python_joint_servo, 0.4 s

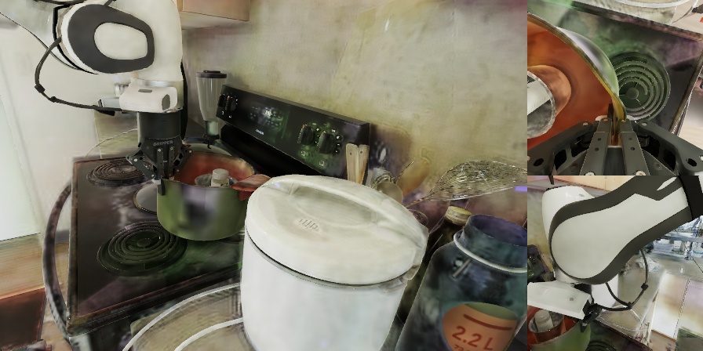R joints 5 -11 11 -133 2 122 92, 456 140 127, -2 0 -100, -97 -23 2, 5. Camera 352 -399 392, 50 77 -39, 85 -52 8
arm.servo_j([0.093, -0.185, 0.200, -2.323, 0.027, 2.134, 1.600])
arm.gripper.move(0.005)

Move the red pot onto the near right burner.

arm.servo_j([0.130, -0.455, 0.212, -2.560, 0.079, 2.122, 1.614])
arm.gripper.move(0.000)
